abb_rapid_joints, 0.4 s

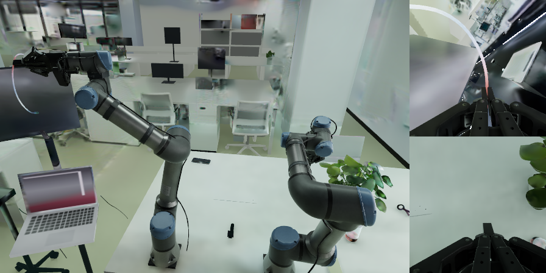R joints -94 -68 -110 -74 89 2, 399 -448 360, 31 -4 -95, -13 -99 0, 0. L joints 11 -78 -61 -41 102 234, -16 760 945, -39 92 0, -53 -23 82, 3. Camera -836 -41 1103, 89 13 -44, 14 -99 0
T_ROB_R: MoveAbsJ [-94.5,-68.3,-109.5,-73.8,89.1,2.3], vmax, fine, tool0;
T_ROB_R: g_MoveTo 0.0;
T_ROB_L: MoveAbsJ [11.5,-78.5,-60.9,-40.8,101.7,234.2], vmax, fine, tool0;
T_ROB_L: g_MoveTo 3.2;

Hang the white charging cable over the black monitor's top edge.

T_ROB_R: g_MoveTo 0.4;
T_ROB_L: MoveAbsJ [7.8,-77.9,-64.4,-37.9,109.0,234.1], vmax, fine, tool0;
T_ROB_L: g_MoveTo 0.0;
